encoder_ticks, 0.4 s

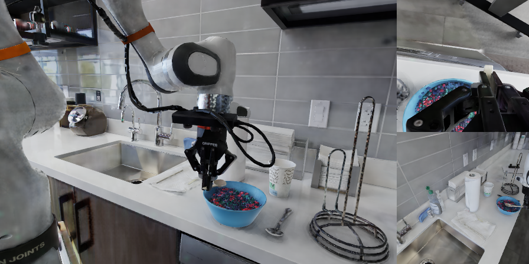R joints -36 -14 31 -153 2 133 -35, 367 -55 127, -16 -10 -98, -45 89 -2, 8. Camera 20 -437 370, 62 76 -21, 78 -63 3
1641,1883,2405,309,2072,3564,1654,8

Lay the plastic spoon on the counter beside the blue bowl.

1656,1873,2391,322,2102,3546,1622,0
